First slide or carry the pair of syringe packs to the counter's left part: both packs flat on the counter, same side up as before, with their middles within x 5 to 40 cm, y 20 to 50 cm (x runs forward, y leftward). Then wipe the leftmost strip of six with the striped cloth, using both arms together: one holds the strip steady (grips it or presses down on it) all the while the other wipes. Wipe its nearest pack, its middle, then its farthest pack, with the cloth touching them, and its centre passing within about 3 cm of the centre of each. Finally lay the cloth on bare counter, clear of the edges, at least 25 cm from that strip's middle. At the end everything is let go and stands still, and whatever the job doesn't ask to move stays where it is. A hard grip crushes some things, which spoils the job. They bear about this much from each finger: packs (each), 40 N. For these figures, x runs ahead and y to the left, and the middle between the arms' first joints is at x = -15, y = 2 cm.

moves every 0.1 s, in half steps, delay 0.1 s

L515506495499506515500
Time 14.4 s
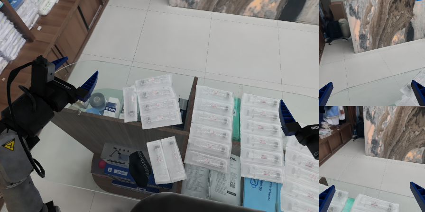C565 R596632312491526596599497510103e598641185 L445632341544523587589503454102e421659233

L530512489497510531500
L540512487496514538494e446472516
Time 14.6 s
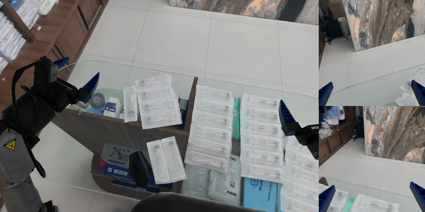C565 R596632312491526596599497510103e598641185 L447633340544528586588509452102e419658233

L543510489497514535494e437464520
L538514488497516535492
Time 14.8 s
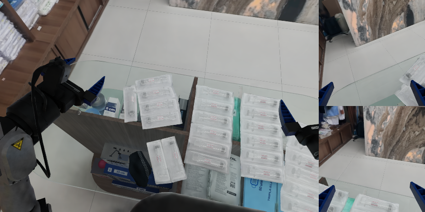C565 R596632312491526596599497510103e598641185 L452634339543536583582522447097e413655236

L538514488495518536495
L539512490497518535494e443448541
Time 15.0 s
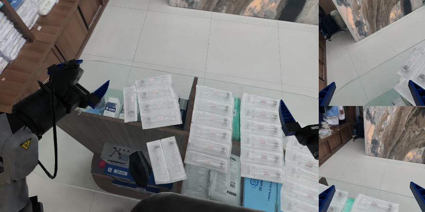C565 R596632312491526596599497510103e598641185 L455636337544541580577529443094e409652238

L541510489497520535500e437438542
L538514486495522536494
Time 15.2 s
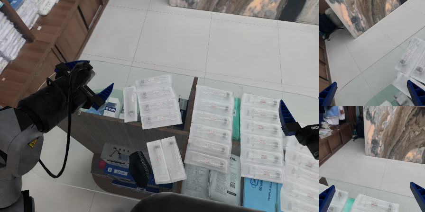C565 R596632312491526596599497510103e598641185 L459637336543548577569537438090e403647242

L538512488497520533495
L538512486497522531494e462430553
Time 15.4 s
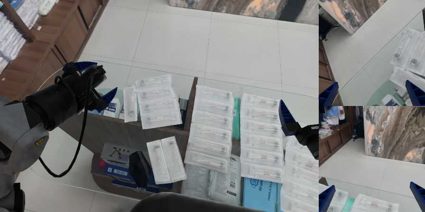C565 R596632312491526596599497510103e598641185 L462638335542554573559544433087e399641247

L538510486497524531500e460418554
L534514485495524532494
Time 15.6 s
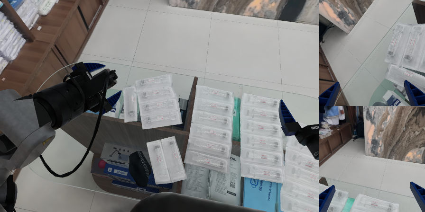C565 R596632312491526596599497510103e598641185 L467640333541561567545550426082e396633254

L533514483495524532500
L533512481496526529494e491428551
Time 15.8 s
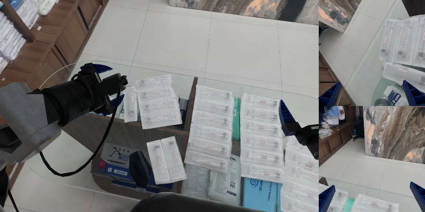C565 R596632312491526596599497510103e598641185 L470641332540566563536552423079e394628258

L533512481496528528500e492422547
L528514480496526528494
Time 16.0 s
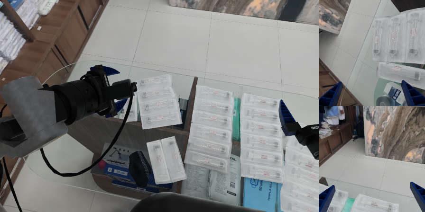C565 R596632312491526596599497510103e598641185 L473643329539571558522554419076e394622263

L530512477496528528500
L529512473496528528495e517448543
